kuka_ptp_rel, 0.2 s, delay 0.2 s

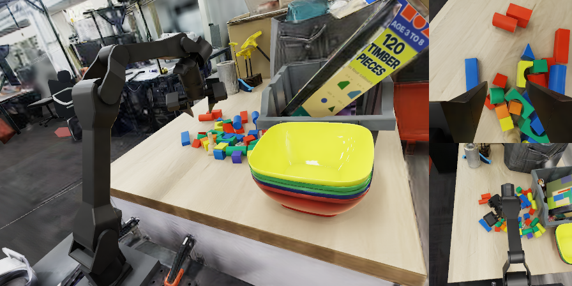R joints -3 117 112 -63 -15 -32, 479 21 98, 37 24 -90, 53 -85 -1, 54. Camera -112 -412 353, 73 51 -46, 46 -86 -21

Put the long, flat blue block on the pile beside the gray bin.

PTP_REL {A1 1.37, A2 -1.04, A3 -1.52, A4 0.02, A5 0.58, A6 0.44}
GRIP(54.1)
